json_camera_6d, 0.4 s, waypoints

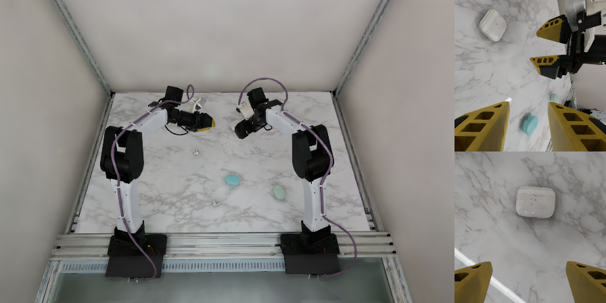R 84 -98 1077, -28 19 94, 79 -52 33, 74. L -65 -101 1002, 84 19 50, 53 -13 -84, 38. Camera 951, 1 -51 -86
{"right": {"position": [0.084, -0.098, 1.077], "rotation": [-0.551, -0.834, 0.002, 0.786, -0.519, 0.335], "gripper": 0.074}, "left": {"position": [-0.065, -0.101, 1.002], "rotation": [0.097, -0.973, 0.209, 0.530, -0.127, -0.838], "gripper": 0.038}}

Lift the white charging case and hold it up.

{"right": {"position": [0.066, -0.123, 1.097], "rotation": [-0.525, -0.849, -0.055, 0.803, -0.516, 0.300], "gripper": 0.075}, "left": {"position": [-0.052, -0.098, 1.008], "rotation": [0.041, -0.911, 0.410, 0.501, -0.336, -0.798], "gripper": 0.038}}
